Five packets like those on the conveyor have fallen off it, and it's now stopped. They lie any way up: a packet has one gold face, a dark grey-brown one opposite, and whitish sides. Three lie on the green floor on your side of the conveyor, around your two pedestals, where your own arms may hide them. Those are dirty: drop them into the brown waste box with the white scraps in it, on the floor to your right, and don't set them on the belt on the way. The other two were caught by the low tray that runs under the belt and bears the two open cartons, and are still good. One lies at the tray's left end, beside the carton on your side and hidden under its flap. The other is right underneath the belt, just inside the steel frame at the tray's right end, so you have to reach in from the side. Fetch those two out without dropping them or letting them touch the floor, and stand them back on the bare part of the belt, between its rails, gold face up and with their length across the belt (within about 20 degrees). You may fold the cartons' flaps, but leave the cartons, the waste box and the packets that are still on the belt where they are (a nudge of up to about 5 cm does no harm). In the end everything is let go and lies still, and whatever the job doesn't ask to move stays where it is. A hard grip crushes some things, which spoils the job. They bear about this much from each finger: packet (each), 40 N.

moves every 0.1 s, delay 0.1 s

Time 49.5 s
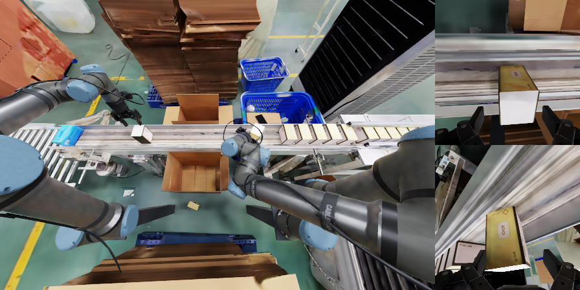C566 R552672343550566556432490573088 L368664352509595470600492503087

R501497496502494496500 L500500504493501502500
R502496497502494497500 L501501503494501501500
R502496496501492496500 L501501505492501502500
R502497497501493497500 L501501504493501502500
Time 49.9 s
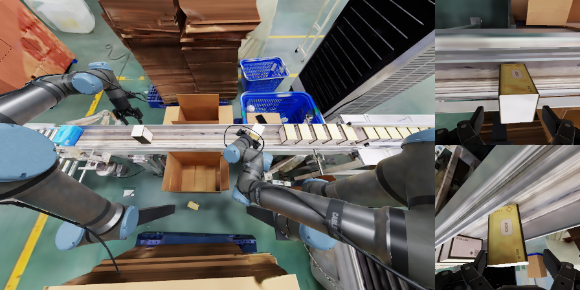C566 R553671342548561563424493565088 L368664354506591460600495503087

R501497497501494497500 L500501504494501502500
R501497497502495497500 L500501502496501501500
R502497498501496498500 L500501502496500501500
R502498498501497498500 L501501502496500501500
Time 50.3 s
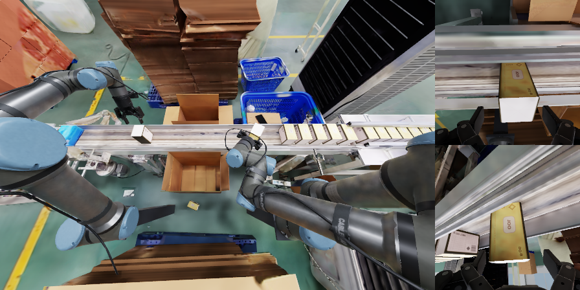C566 R554670341546559566420495559088 L368664355504589454600497502087

R502498498501497498500 L500501502496500501500
R502498498501497498500 L500501501497501501500
R502498498501497498500 L500501501497501501500
R502498499501497499500 L501501502497501501500
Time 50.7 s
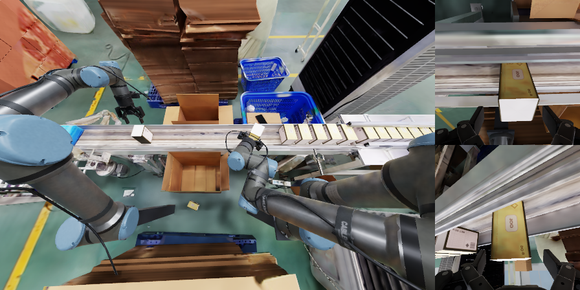C566 R554669340545557569417497556088 L369664356502586449600498502087

R501498499501497498500 L500501502497500500500
R501498499501497498500 L500501502497500500500
R501498498501497498500 L500501502497500501500
R502498498501497499500 L500501502497500501500
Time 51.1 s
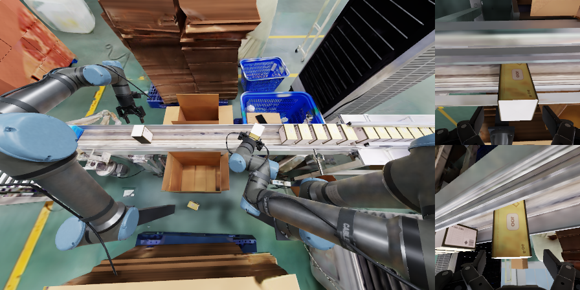C566 R555669340544555571415499553088 L369664356502584446600499501087

R502497498501497499500 L501501502497501501500
R502498499501497498500 L500501501497501500500
R501499499
hold
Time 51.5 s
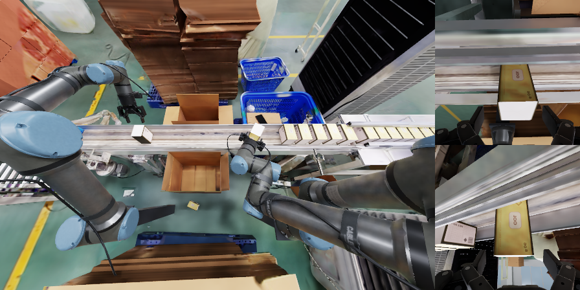C566 R556668339542553573413500550088 L369665357500582443600500500087

hold
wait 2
R502501501500494501500 L502501499493500500500
R504502502500488501500 L503502497486500501500
R507504506500489500500 L504506495486500501500
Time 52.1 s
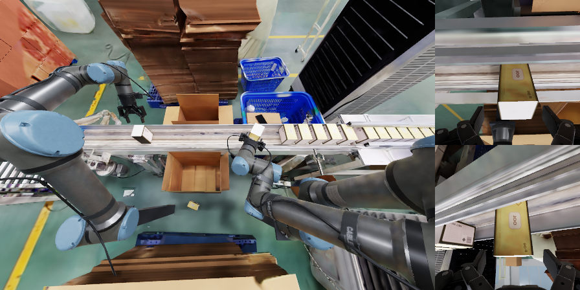C566 R556668339541553574412500548088 L369665357501581442600499500087

R506506509500495500500 L502509493492500500500
R506507511 L501510493497500500500
R505507509 L501510493497500500500
R505506508 L501509494497499500500
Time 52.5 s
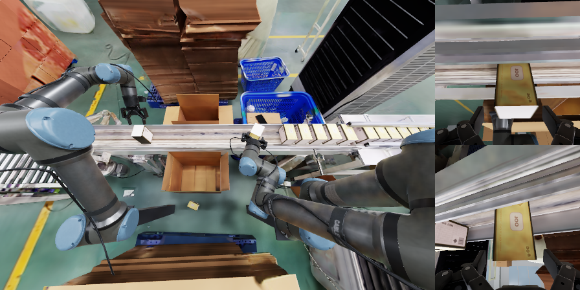C566 R558670343533553578408499539088 L370668355500573431600500500087

R503506507 L501508494
R503505506 L501507494
R502504505 L500507495
R502503505 L500505496
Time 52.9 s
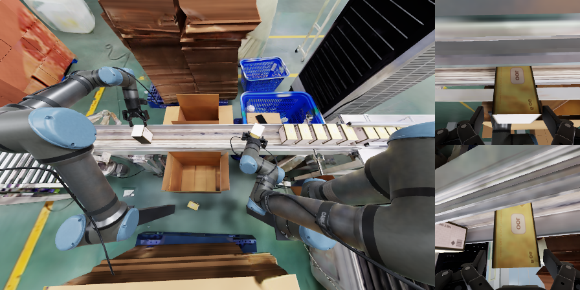C566 R559672345533553578408500539088 L370671353501571429600500501087

R501503505 L500503496
R501502505 L500503496
R501502504 L500502497
R502502503 L500501497
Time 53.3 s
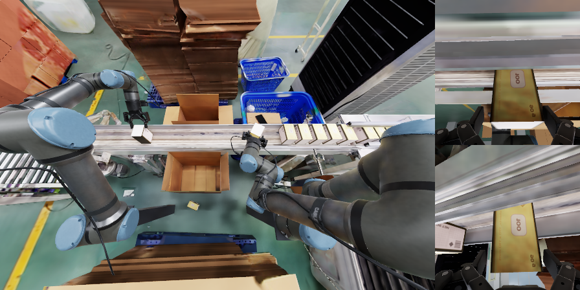C566 R560673346533553578408500539088 L370673351501571429600500501087

R501502503 L499500497
R501502503 L499500497
R501502503 L499500498
R501501502 L500500498
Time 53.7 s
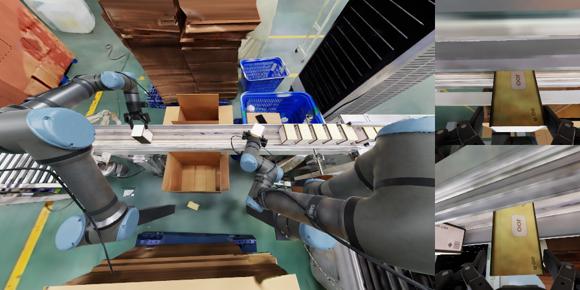C566 R560674347533553578408500539088 L370674351501571429600500501087

R501501502 L500500499
R500501502 L500500499
R500501503 L500500499
R500501502 L500500498
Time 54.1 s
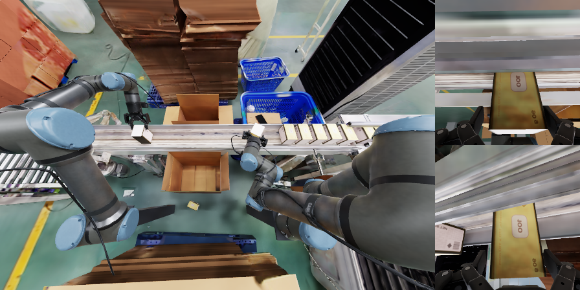C566 R560674348533553578408500539088 L370675350501571429600500501087

R501501502 L500500498
R501502502 L500499498
R501502502 L499500498
R501501502 L499499498
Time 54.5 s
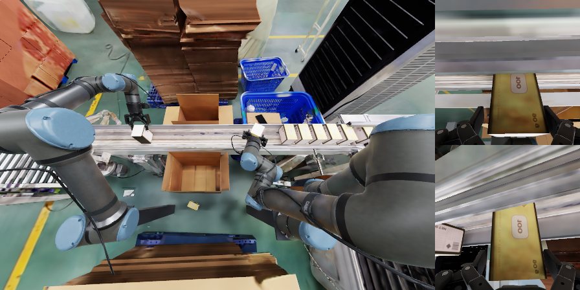C566 R561675349533553578408500539088 L370676349501571429600500501087

R501501502 L499500498
R501501502
hold
L500497500
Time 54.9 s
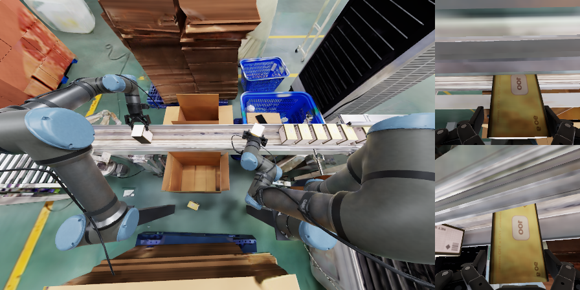C566 R561675349533553578408500539088 L370677349501571429600500501087

L500497500
hold
hold
hold
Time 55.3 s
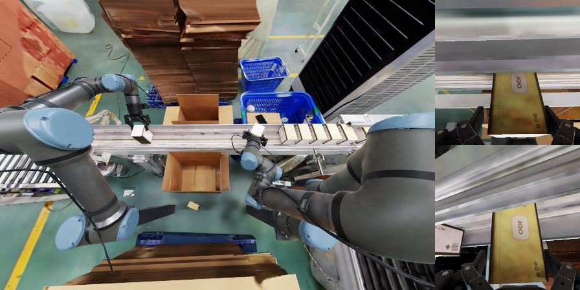C566 R561675349533553578408500540088 L370676349501571430600500501087

hold
R500500500500500500460 L500500500499500500460
R500500500500500500460 L500500500499500500460
R500500500500500500460 L500500500500500500460
R500500500500500500460 L500503500500500500460
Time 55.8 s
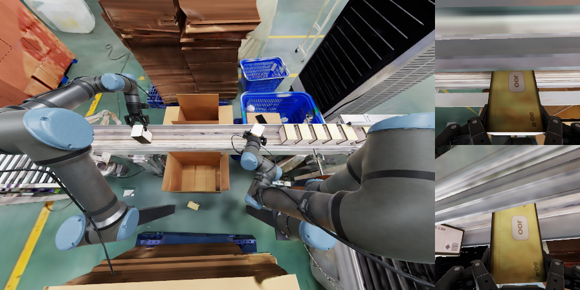C566 R561675349533553578408500540068 L370675349501571429600500501066

R500500500500500499460 L500503500500500500460
R500500500500500499460 L500499501499500500460
R500500500500500500460 L500501500499501500460
hold
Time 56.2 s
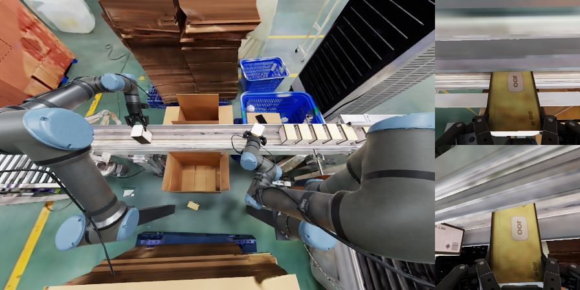C566 R561675349534553578408500540064 L370675349501571429600500501062

hold
hold
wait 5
R500494501495499501490 L500495500505500500490
R500489502490498502490 L500490499510500500490
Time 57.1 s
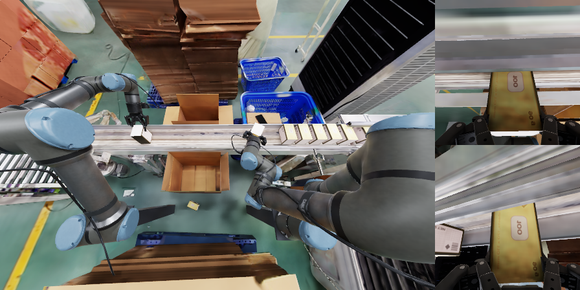C566 R561675349533554578408500539064 L370675349500571429600500500062

R500484503487497503490 L500485498514499500490
R499488502491498502490 L500487498511499500490
R500489503488497503490 L500489497513499500490
R500489503484496504490 L500490497517500500490
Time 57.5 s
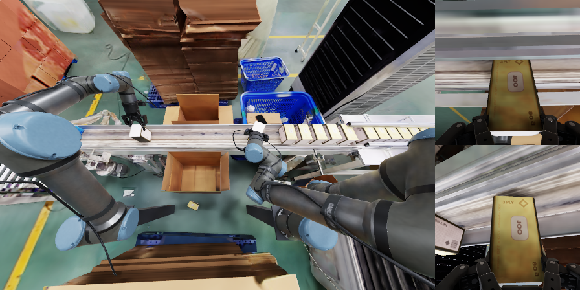C566 R561671350530564570407503537064 L370672349500580440600500501062

R500485505479495505490 L499489496522500500490
R499485504479496504490 L499490497523500500490
R499492505479496504490 L499492496523500500490
R500500504479496505490 L500493496522500500490
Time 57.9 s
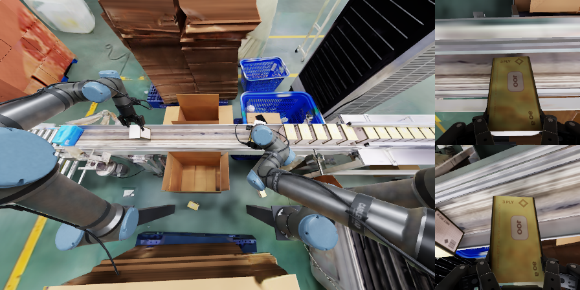C566 R561667351523581553405507530064 L370669348500592462600500500062

R500503504479496505490 L499496496522500500490
R500502504479496505490 L499498497522499500490
R499501504479496505490 L499501496523499500490
R499504504479495505490 L500501497522500499490
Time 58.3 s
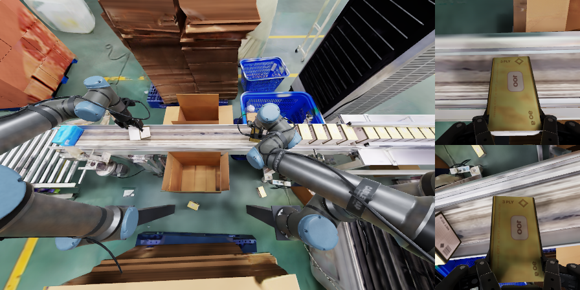C566 R562668352516594530403509523063 L370669346500599488600500501062

R499505504479495504490 L500503496522500499490
R500507504479495504490 L499504497522500500490
R500509504478496504490 L499507496523499500490
R499510503478496505490 L499507497523500500490
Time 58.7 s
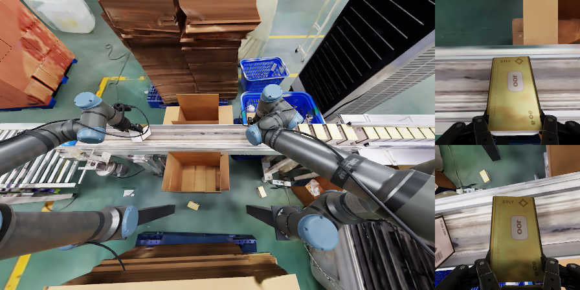C566 R562670353510599505402509515063 L370671345500599516600500501062

R499508503479496505490 L500505497522500500490
R499506503479496505490 L500503498522500500490
R499500503479496504490 L500497498522500500490
R499496503479496504490 L499493498522500500490
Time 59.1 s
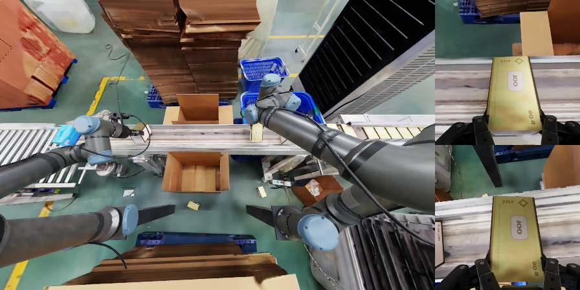C566 R561672354504597478401506508063 L371673344500590543600500500062

R499500502483496504490 L499497498518500500490
R499507502488497503490 L499505499513500500490
R499512501492498502490 L500512499509500500490
R500510501493499501490 L500510499507500500490
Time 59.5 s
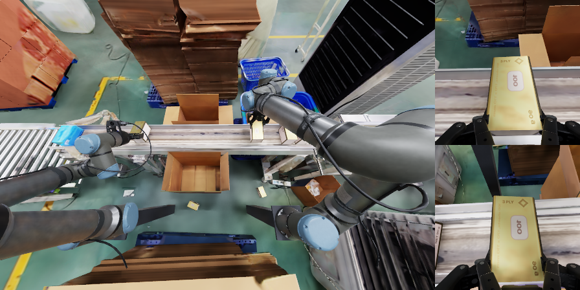C566 R561673355502591459400503502063 L370673344500579561600500500062

R500509501493499501490 L500509498507499499490
R499507501494499501490 L499508499506499499490
R499507501496499501490 L500508499504500500490
R499507501 L500507500
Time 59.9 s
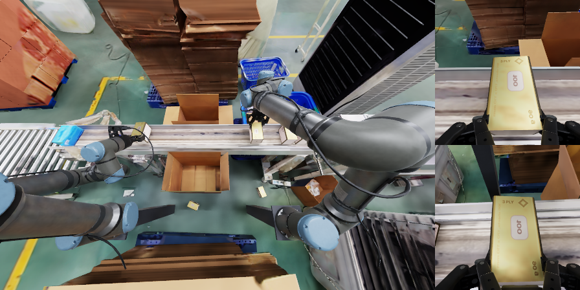C566 R561676355501587451400502501063 L370676344500574567600500501062

R500507501 L500506499501500500490
R500506502499500501490 L500505499
R500506501 L500505499
R500505501 L499504499501500500490
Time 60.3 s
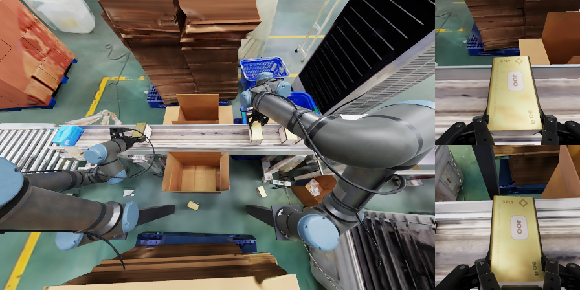C566 R561678355501587450400502501063 L370678344500573568600500500062

R499504500499500500490 L499504499
R499505500 L500503499502500500490
R499504500 L500503500
R499503501499499500490 L500503499
